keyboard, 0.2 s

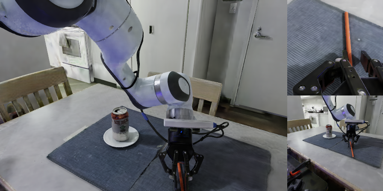R 105 465 383, -5 65 -75, -100 -2 6, 24. Camera 487, 0 43 90, 100 0 0

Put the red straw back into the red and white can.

-
